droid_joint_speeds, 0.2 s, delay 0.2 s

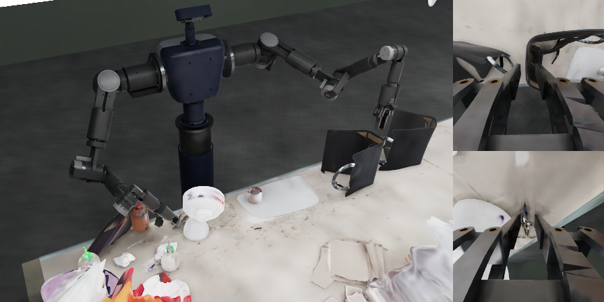R joints -58 64 81 -78 61 117 77, 453 -293 22, -23 47 -85, -88 -47 -1, 24. L joints -152 -58 99 -68 -40 126 -3, 547 655 262, 5 -13 -99, 4 -99 14, 26. Camera 1723 -726 1282, -73 38 -56, 46 89 0

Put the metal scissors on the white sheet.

[0.00, 0.01, -0.01, 0.01, -0.01, -0.02, -0.01, 0.65, 0.00, 0.00, 0.00, 0.00, 0.00, 0.00, 0.00, 0.63]
